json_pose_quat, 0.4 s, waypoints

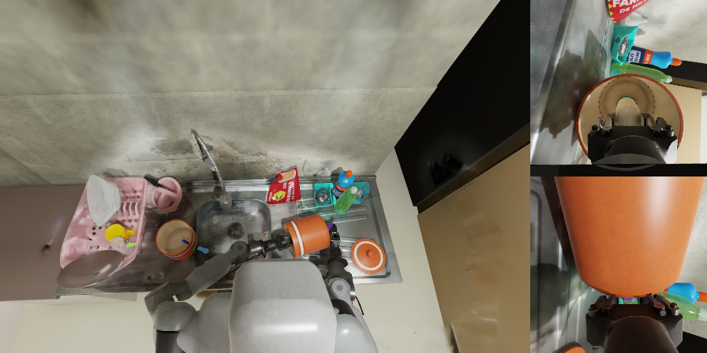R 379 -351 200, 91 -18 -38, 40 9 91, 33. L 343 -194 200, 23 -97 0, 19 4 98, 48. Camera 31 -9 1378, 47 -3 -88, -4 -100 1
{"right": {"position": [0.379, -0.351, 0.200], "rotation": [0.459, 0.595, 0.580, 0.315], "gripper": 0.033}, "left": {"position": [0.343, -0.194, 0.200], "rotation": [0.706, 0.691, 0.151, 0.016], "gripper": 0.048}}

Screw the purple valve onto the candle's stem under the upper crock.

{"right": {"position": [0.378, -0.351, 0.201], "rotation": [0.459, 0.596, 0.579, 0.315], "gripper": 0.021}, "left": {"position": [0.350, -0.197, 0.199], "rotation": [0.706, 0.692, 0.151, 0.017], "gripper": 0.037}}
